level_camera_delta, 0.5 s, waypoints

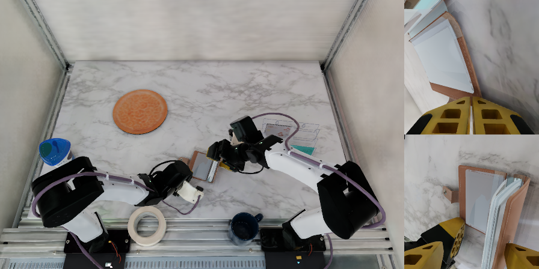R 56 862 407, -60 78 17, 76 62 -19, 50. L -40 932 387, 39 72 58, -50 69 -52, 0. Camera 944, 1 86 51, 100 -1 0

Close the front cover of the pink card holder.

R465513516491503483499 L485480494502497500515
